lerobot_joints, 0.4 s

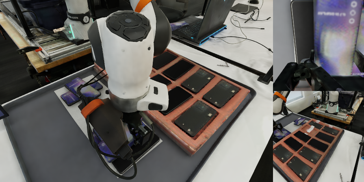R joints -22 56 -3 -72 4 125 -108, 674 -299 36, -4 2 -100, -99 11 4, 69. Camera 858 -480 466, -47 54 -69, 74 67 2
{"j1.pos": -22.2, "j2.pos": 56.1, "j3.pos": -2.7, "j4.pos": -71.6, "j5.pos": 3.8, "j6.pos": 125.3, "j7.pos": -108.4, "grip.pos": 79}

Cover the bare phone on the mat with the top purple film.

{"j1.pos": -21.9, "j2.pos": 57.3, "j3.pos": -3.0, "j4.pos": -69.6, "j5.pos": 3.4, "j6.pos": 127.0, "j7.pos": -108.0, "grip.pos": 67}
